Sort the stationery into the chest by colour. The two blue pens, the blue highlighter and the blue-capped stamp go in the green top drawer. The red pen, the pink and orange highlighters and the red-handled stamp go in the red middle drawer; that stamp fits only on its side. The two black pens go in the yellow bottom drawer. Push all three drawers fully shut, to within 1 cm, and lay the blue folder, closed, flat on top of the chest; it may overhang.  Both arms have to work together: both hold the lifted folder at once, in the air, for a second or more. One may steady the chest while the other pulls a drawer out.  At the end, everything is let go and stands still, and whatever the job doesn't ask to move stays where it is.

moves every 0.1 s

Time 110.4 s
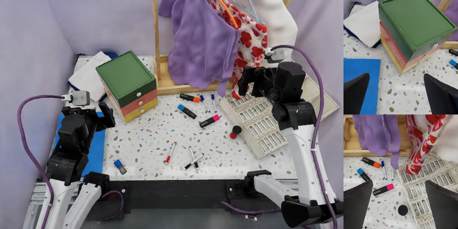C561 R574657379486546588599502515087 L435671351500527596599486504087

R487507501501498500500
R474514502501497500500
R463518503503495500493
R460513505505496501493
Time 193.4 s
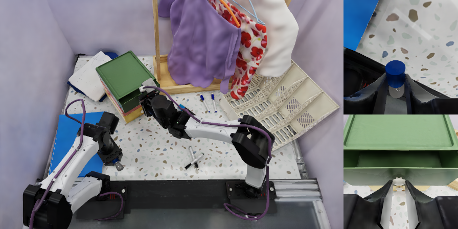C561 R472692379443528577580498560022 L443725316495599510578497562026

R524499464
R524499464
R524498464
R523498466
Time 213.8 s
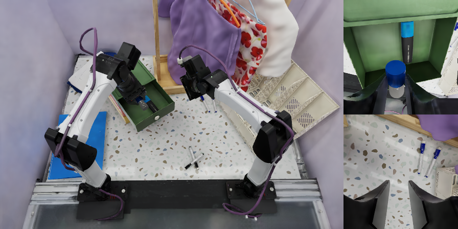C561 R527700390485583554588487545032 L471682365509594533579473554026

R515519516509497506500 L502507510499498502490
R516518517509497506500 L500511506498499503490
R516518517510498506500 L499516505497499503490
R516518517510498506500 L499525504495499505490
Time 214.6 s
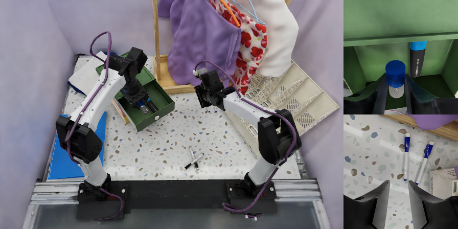C561 R542721395487581557591486540032 L470693365503598522581485557026

R502501513508496505500 L501514507
R500500511508496504495 L500511505500499502490
R500501510507496504495 L500509505
R502505507505496503500 L500510505
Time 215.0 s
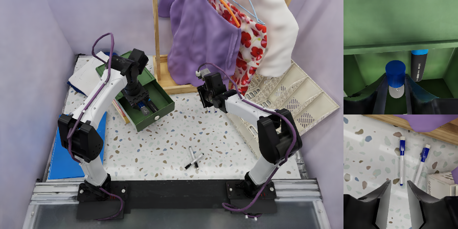C561 R544723397486578561591486538028 L470695365502598520581487558026

R502504507504496503500 L500510504500499502490
R501504507504496502500 L500509504
R501505506504496502500 L500508504
R501508504503496502500 L500508504500499502490
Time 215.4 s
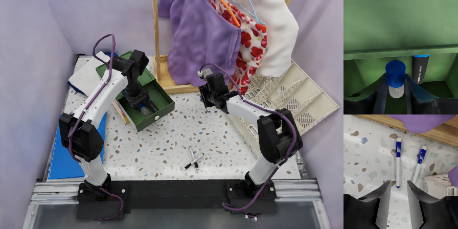C561 R546724398486577563591486538028 L470697365502598519581488558026

R502509504503497502500 L499508504
R500507504502497502500 L500507504
R498505504502496501500 L500505504
R497503503502496501500 L500505504501499502515
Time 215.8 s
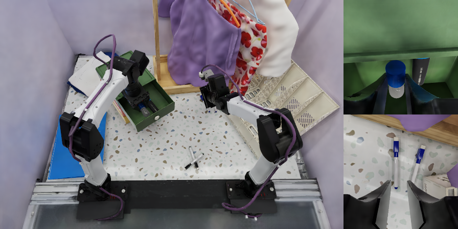C561 R547726399486576563592486537028 L470698365501598518581488558026

R496503502502496501500 L499505504501499502515
R496502502502496502500 L500505504501499502514
R497503502501496502500 L500504503
R497503501501497501500 L500503502
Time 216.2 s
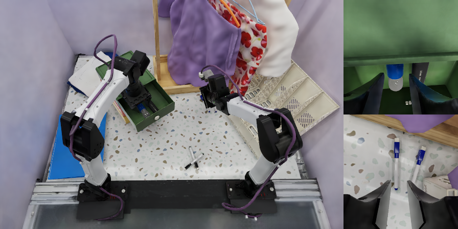C561 R547726399484575564591486539028 L470698366500598519581489558040

R498502501
hold
hold
hold
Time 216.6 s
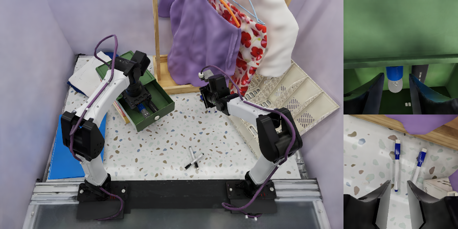C561 R546726399483575564591486540028 L470699366499598519580489558040

hold
hold
R499507506502502501500 L500485499504500497500
R498514512505504502500 L501470499508500495500
R498513511504504502500 L501470499508500495500
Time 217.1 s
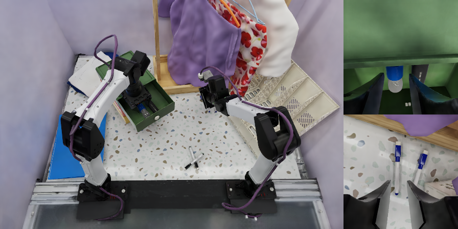C561 R546729401483574565591486540028 L470698366499598520580489558040

R499513509503503502500 L501456499511500493500
R499508509503503502500 L500444498514500492500
R499508508503503502500 L500440497514500491500
R500515506502503501500 L489445490513501492500
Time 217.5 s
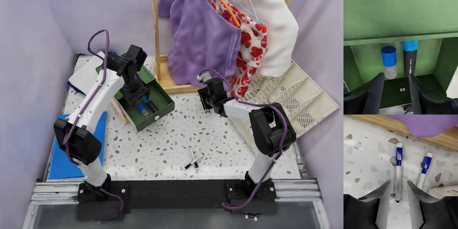C561 R545734402483573566591486539028 L471688368504595531580478557040

R500518505501503501500 L479453484511501493500
R500516505 L467465478508501494500
R501513504500503500500 L459473476506501496500
R501508503 L458482474504502497500
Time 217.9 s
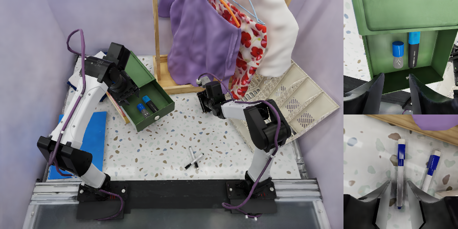C561 R545740402483574565591486539028 L462679363507592539577470557040

R501505503 L462486475503504498500
R502505501 L466493476501505498500
R503505499499503500500 L468497477500505498500
R504505497498503499500 L472506478498505498500
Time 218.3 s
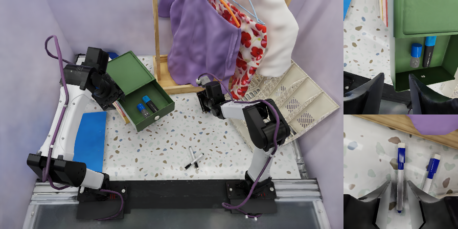C561 R545740403483573566591486539028 L450678358506592539575470558040

R504505497497503499500 L475511479496505499500
R504505497497503499500 L479518481494504499500
R504505497497503499500 L481522483493504499500
R504505497497503499471 L483527485492503499500
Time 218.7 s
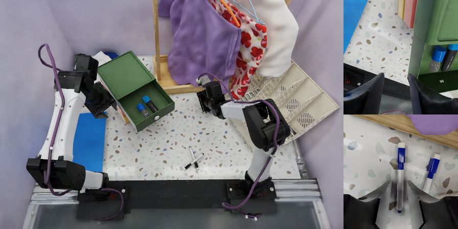C561 R545740403483573566591486539022 L442686352505595529575477562040

R504505497498502499471 L484529487492502499500
R503504497498502499483 L485529490493502500500
R503504497498501499492 L484530493493501500500
R503504497498501499492 L485531494493501500500
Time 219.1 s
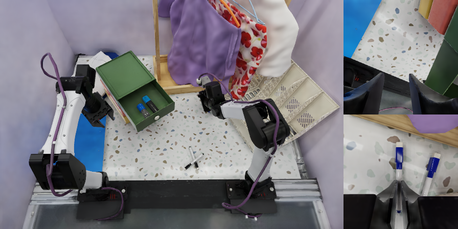C561 R545740403483573566592487538008 L437697347504598517574485566040

R502504497498501499492 L485534495492501500500
R502504497 L488537495492500500500
R502504497 L490538495492500501500
R502494495 L492539495493500501500
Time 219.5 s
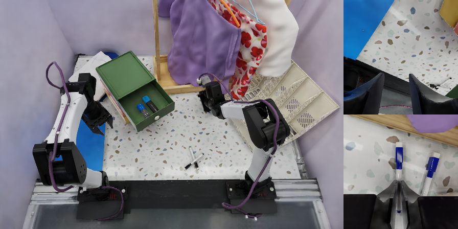C561 R545741403484573566592487537008 L435709343504600505573494568040

R502487494 L493537496494500501500
R502485494 L493526499497500501500
R502477492 L494512502
R500471493 L495502504
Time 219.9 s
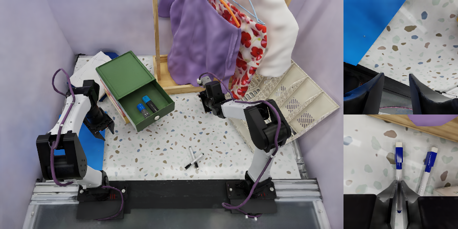C561 R547740401487576563592486537008 L434717342502600500573499569040

R498466495 L496498503
R496463500504498502492 L497498501
R493461506507498504492 L497498500
R492459511509499505492 L497498499
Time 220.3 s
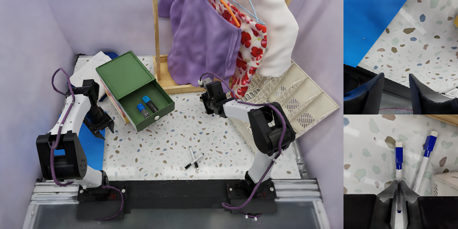C561 R549739396489581558592485537008 L433717342502600501573498569040

R490457514510498505492 L498498499
R489455516511498506492 L499498499
R489455516512498506492 L500498499
R489456516512498506492 L500498499
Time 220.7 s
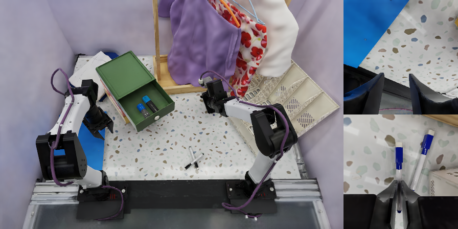C561 R550736395490581557591485538008 L433717342502600501573498568040

R489460516512498506492 L501498499
R489462517512499506492 L501498499
R489464517512499506492 L501498499
R488464517512498506492
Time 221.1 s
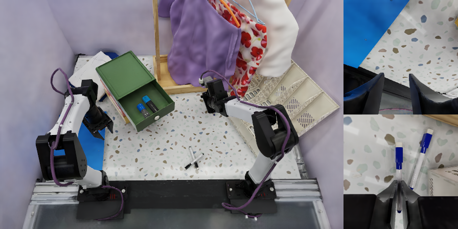C561 R550736395490582557591485538008 L433717342502600501573498568040

R489464518512499506492
R489464519512499506492
R489466518512499506492
R491476514509499505492
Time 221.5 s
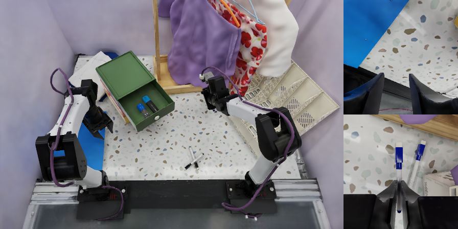C561 R548728398487577563592485536008 L433717342502600502573497568040

R494490507505499503492
R496500503
R497503500
R497504499
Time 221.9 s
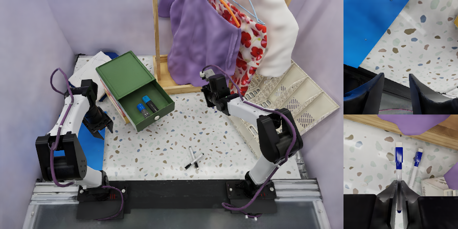C561 R547725400486574566592486536008 L433717342502600502573497568040

R498505498
R499505498
R499505498
R500505498
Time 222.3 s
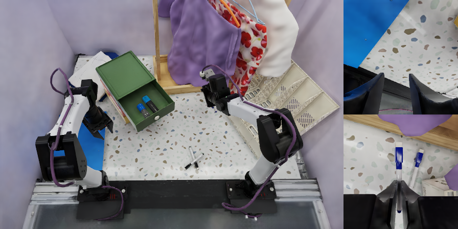C561 R547725400485574566592486536008 L433717342502600502573497568040

R500505498
R500505498
R500505498
R500504498
R500503498
R500502499
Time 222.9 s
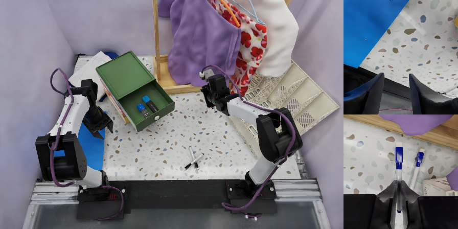C561 R547726400485574565592486537008 L433717342502600502573497568040

hold
R501502499
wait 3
R492490492500499500492 L505495494502506500500
R483480485501498501492 L509489487504512499500
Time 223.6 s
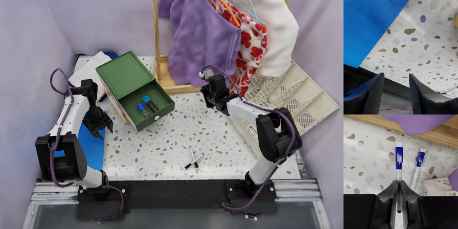C561 R546726399484575565592487538008 L433716342502600503574497568040

R480475481 L511487484505514499500
R479464479503499502492 L514485479505518499500
R482458480505500502492 L515486476503520498500
R486460483504501501492 L515490477501520498500
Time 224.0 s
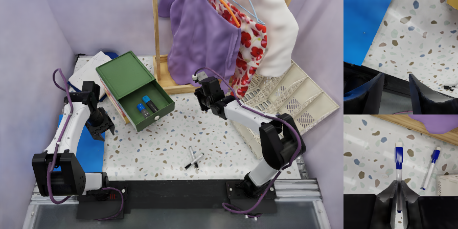C561 R537720392479574565590488542008 L436711338503599511583492556040

R484460483504501501492 L515489476502521498500
R484459483504501501492 L516489475502522498500
R486462484504501501492 L515490477502520498500
R485459483503500501492 L516490477503521498500
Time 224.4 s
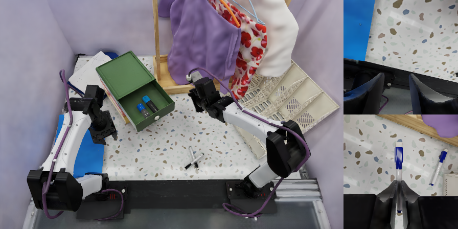C561 R529711386476572565589489545008 L440707333506599515591489539040

R485456485503498502492 L517491478503521498500
R488460487503498501492 L516494480502519498500
R487458486502496502492 L518494481503520497500
R486457486501494501492 L519496482504521497500
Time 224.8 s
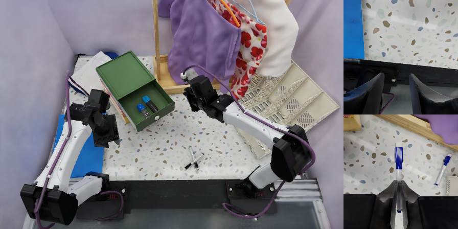C561 R523702383471570565586490550008 L444704329510597520597486522040

R487461488501494501492 L518498485504519497500
R484458488500490502492 L520498486505519497500
R483459486498486502492 L521499488506519497500
R486463488498487501492 L520500490505518497500
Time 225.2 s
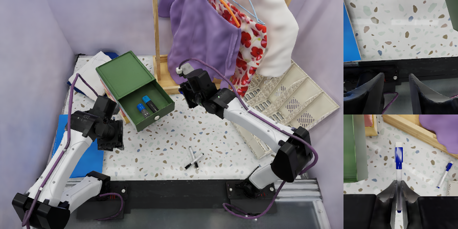C561 R517692380465569563583492555008 L449702325515596524598483505040

R482463489498483501492 L523501493507519496495
R479469487496480499492 L526502496509519495495
R483479489495482498492 L523503499508517495500
R478481489495482498492 L527503501510518494500
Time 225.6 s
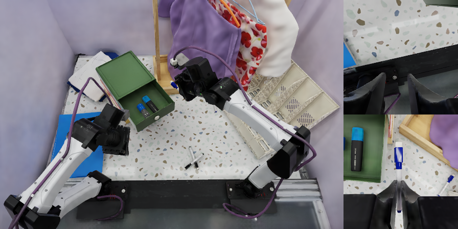C561 R509679379452568556574496567008 L455703322523594526597480485036

R476485487494481497492 L531503503511519493500
R469487488494480497492 L538504502513523492500
R465490488494481497492 L541504502515524492500
R464500488493483496492 L541503504516523491500
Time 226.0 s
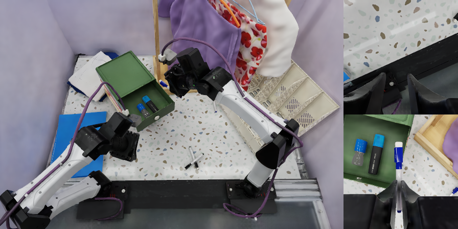C561 R498674378445570545562499578008 L464705320535590528590477462036

R464507488492485495492 L541502505517523491500
R463512489492486495492 L542502507517521491500
R464514490493488495492 L544502508516520492500
R468513491494489495492 L546503508515518492500
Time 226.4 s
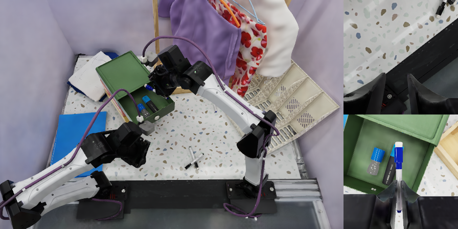C561 R485679376443575533553503585008 L474707319546584528577477441036

R473512492494490496492 L547504509514517493500
R484511494496493496492 L549505509513515494495
R494512495497495497492 L550507510511513494495
R501516495497497497492 L552508510510510495500
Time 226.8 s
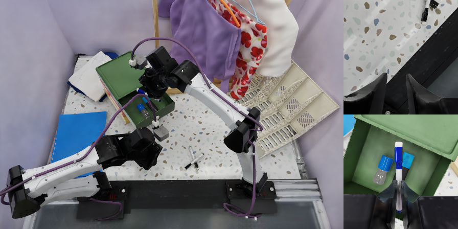C561 R478683375443578527549505587008 L485710319552581527568480429031

R502519497498497497492 L552509511509509495500
R502527497498497497492 L554508511508507495500
R500526499499497498492 L556508511507505496500
R501519498 L558507512506503496500
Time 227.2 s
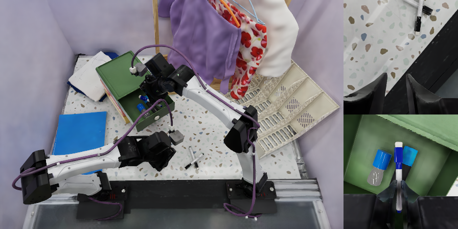C561 R479694374448582523549507587008 L497718320550583524562485423031

R502508498502497501492 L562503513505501495500
R501498498503497502492 L561499513505500494500
R502488498504498503492 L556498512504499493500
R504488498503498502492 L548498510503498494500
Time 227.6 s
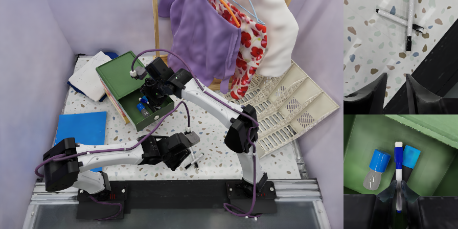C561 R479698374447582522549507587008 L510722322549584524561487422031

R504488497503498502492 L536495508503498494500
R504488497503498501518 L532495508503498494500
R504488497502498501518 L530495506503499494500
R504488497502498501516 L530497506502499495500
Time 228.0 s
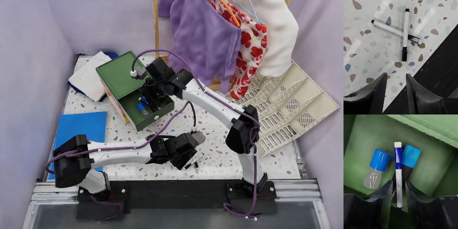C561 R479697374447581523548506588024 L515723323549584525562487422031

R503490498 L529497505502499495500
R503494498 L527496505502499495500
R502500498 L525496505502499495500
R501504499 L525496505502499495500
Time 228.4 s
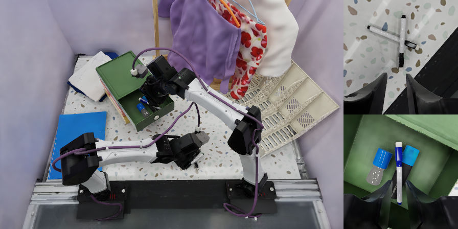C561 R479693374445580524547505588025 L518724324548584525562487422031

R501505499 L526496505502499495500
R501505499 L523496504502499495500
R501504500 L521494504503500495500
R500504500 L518494503503500495500
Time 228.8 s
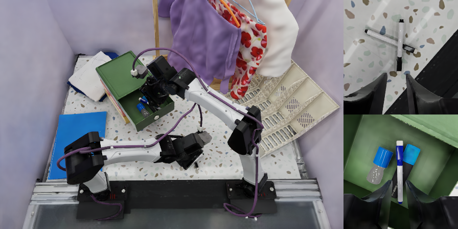C561 R480694373445580524546506588025 L520725324548584525562487423031

R500503501 L517493504503500495500
R500503501 L517493504502500495500
R500503501 L516494504502499495500
R500503501 L514494503502499495500
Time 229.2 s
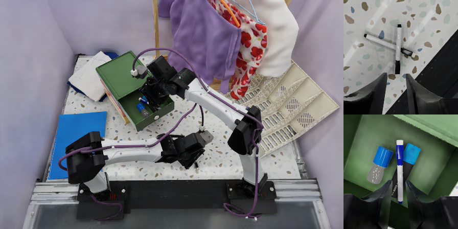C561 R480694373446581523546506588025 L523724325550583526562487423031

R500503501 L509497502502500497500
R500503501 L505498501
R500503501 L502499501
R500503501
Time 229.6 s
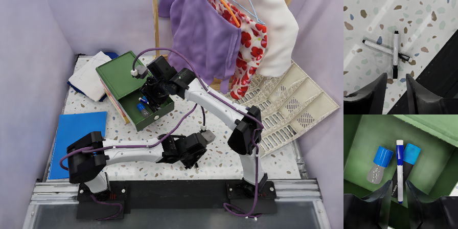C561 R480694373446581523546506588025 L525724325551581527562487422031

R499502501
R499502501
hold
R499502501
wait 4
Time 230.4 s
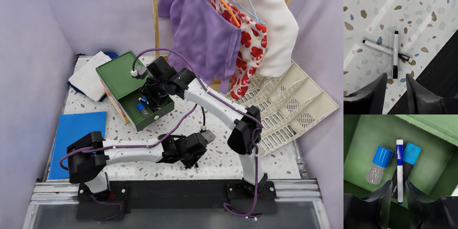C561 R480695373446581523546506588025 L525724325552581527562487422031

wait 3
R500483501501500502500 L505506499499502496500
R500468501502500503500 L512511499498505491500
R499462501503500503500 L514514499498506489500
R506457501504504502500 L508524500498505492500
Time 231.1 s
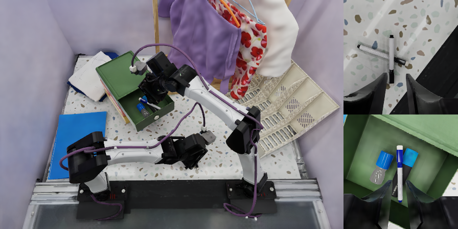C561 R478687374443578525546505589025 L527726325557578525559483421031

R516462501503509499500 L503529502499504496500
R530475505503516495500 L501532504
R539482509503522493500 L500532504499501500500
R545487511504526491500 L499528503
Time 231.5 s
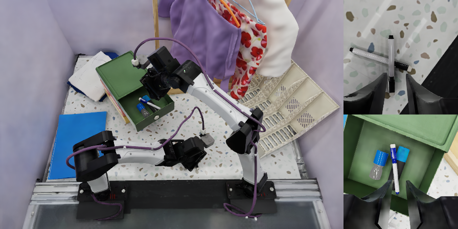C561 R483683376449579533556502583025 L528734325558578524558482421031

R550482510505529491500 L498523503499501501500
R554477512507530491500 L496518502
R556475513508531492500 L495515502
R556479513508528493500 L494513501499501501500
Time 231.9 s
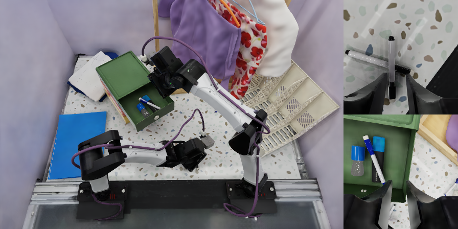C561 R494681380465582546573493568025 L528737325557578524558482421031

R556483513507524494500 L492512501
R554491511505515496500 L492511501
R551496511503507499500 L492510501
R546502510502497502500 L493510501
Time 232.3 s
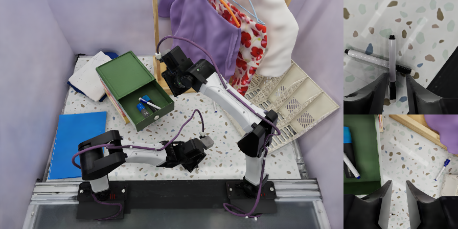C561 R509684384477584550581488557025 L528738325557578524558482421031

R538504511503489506500 L494509501
R531507510505486508500 L494509501499501502469
R526509510506486509500 L494508501499501502468
R522510510509493507500 L497505500499501501480
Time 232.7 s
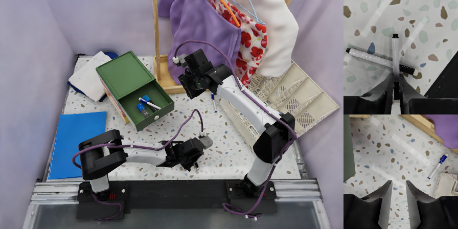C561 R522693385472585545578493562025 L527739325557579524558482421010

R521510512511499505500 L497504499499501501491
R522510512513505503500 L497504498499500501491
R525510514514510502500 L496504498499500502491
R530510516515514501500 L496504498
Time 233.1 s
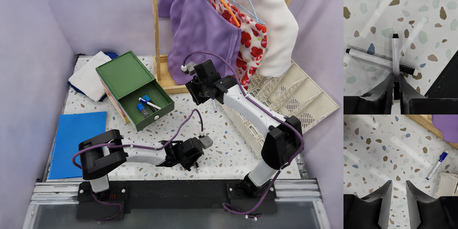C561 R529704386472583549580491560025 L528739326558578523557481420010

R533510518516517500500 L496504498
R534510519516518500500 L495495498
R535510520516519500500 L494485497
R532507520516519500500 L491471496
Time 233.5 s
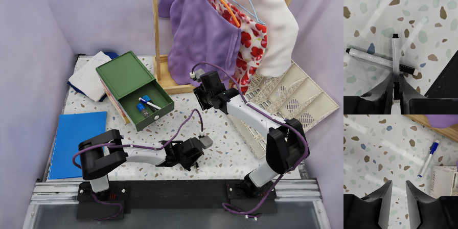C561 R539714388482580557586485548025 L527739325557579523558482420010

R529504519515518501500 L489457495
R526500518515516501500 L493442497
R527500517515516501500 L504444500502500495491
R528501516514516500500 L507457501502500494491
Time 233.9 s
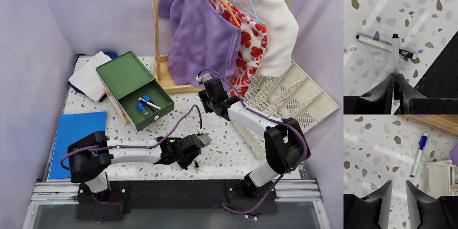C561 R546720390490577563591481538025 L523731324553582522558483421010

R526500515513516500500 L505474500501500496491
R519494514511512501500 L504482500
R517494513510511501500 L507481501501500496491
R516496511509510500500 L509479502502500495491
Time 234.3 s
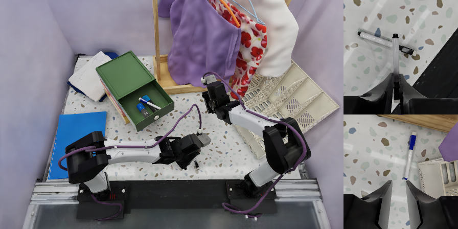C561 R551723392496572569594479527025 L522730324552583521559484421010

R517499509508510499500 L510479502502500494491
R516500508506509499500 L509482502502500495491
R515500508506509499500 L506488502501499496491
R515502507505509499500 L503496501
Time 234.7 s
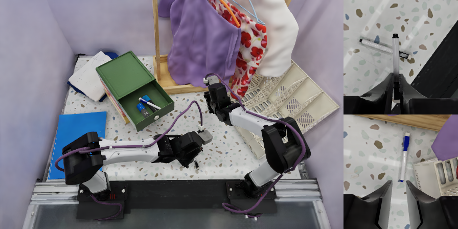C561 R554724393500569572595478522025 L524724325556579523558482420010

R515503505505509499500
R515504505504508499500 L499502500
R513501505504507499500 L499502500
R511498505504506499500 L499502500
